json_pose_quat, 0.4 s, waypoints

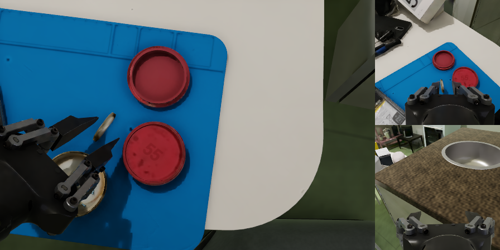R 296 -441 236, 74 32 -59, 40 -92 0, 90. L 248 269 32, 45 -44 -78, -68 -73 3, 26. Camera 167 188 715, 13 1 -99, 2 -100 -1
{"right": {"position": [0.296, -0.441, 0.236], "rotation": [0.090, -0.874, -0.180, -0.442], "gripper": 0.090}, "left": {"position": [0.248, 0.269, 0.032], "rotation": [0.133, 0.879, -0.341, 0.307], "gripper": 0.026}}

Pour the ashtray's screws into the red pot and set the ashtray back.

{"left": {"position": [0.228, 0.289, 0.031], "rotation": [0.206, 0.806, -0.423, 0.358], "gripper": 0.071}}
